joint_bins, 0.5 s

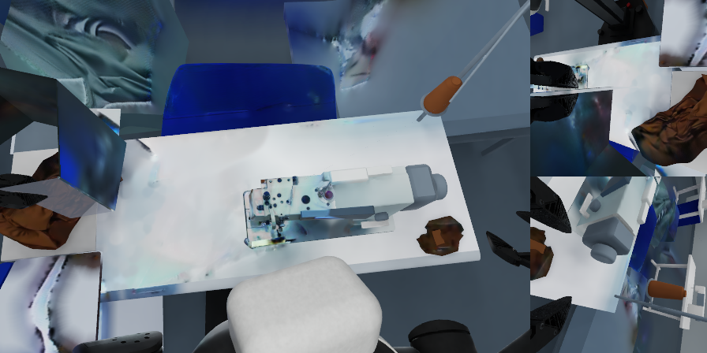R joints 18 -23 -66 -109 5 27 95, 278 -559 246, 72 38 -58, 48 -88 3, 92. L joints -11 130 -37 -90 -116 23 74, 336 494 406, 9 -43 -90, 99 14 3, 5. Camera 148 33 1091, 30 -1 -95, -3 -100 0

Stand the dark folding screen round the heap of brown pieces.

128 128 128 128 128 128 128 255 130 121 116 130 115 150 115 0
